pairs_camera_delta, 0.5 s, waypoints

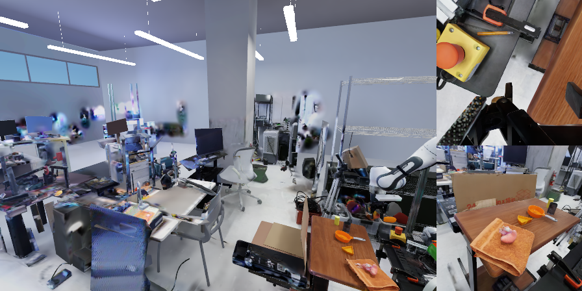R 1054 481 1349, 1 100 6, -100 1 3, 62. Camera 888, 0 -98 -22

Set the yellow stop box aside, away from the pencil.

position x=+126 y=-18 z=-41 rotation rx=-1.2 ry=-19.5 rz=-4.0 grip=-1
